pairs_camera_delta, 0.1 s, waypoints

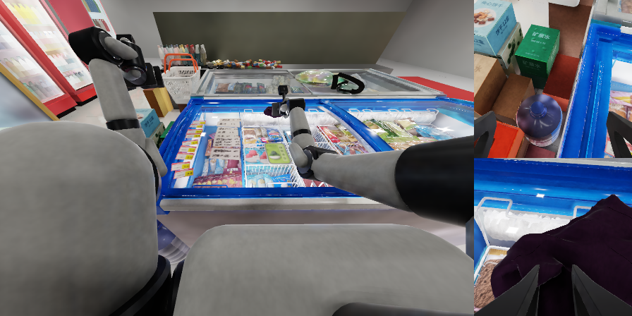R 219 -278 765, -15 -30 94, 99 -11 12, 25. L -342 -281 506, -25 -20 95, 96 -21 20, 89. Base. Camera 372, 0 -70 -71

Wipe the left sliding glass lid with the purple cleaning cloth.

R: position x=+28 y=+39 z=-38 rotation rx=-15.4 ry=+0.3 rz=-3.3 grip=-1 | L: position x=-1 y=-31 z=-32 rotation rx=+0.3 ry=-0.1 rz=+0.6 | base forward=+0 left=+0 turn_left=+0.1
